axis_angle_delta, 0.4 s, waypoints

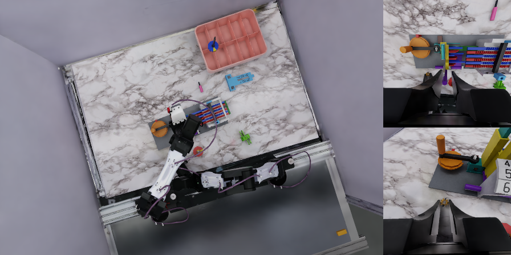R 206 163 18, 92 30 -26, 31 -95 0, 22. L 303 74 143, 50 4 -87, 10 -99 1, 22. Camera 228 49 1462, 5 -1 -100, -29 -96 0

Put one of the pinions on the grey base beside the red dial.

right position: 0.0 -0.3 3.4; rotation: -0.31 -0.65 -0.69 0.7; gripper: 0.0
left position: 0.0 0.0 0.0; rotation: 0.59 0.81 0.04 0.1; gripper: 2.2
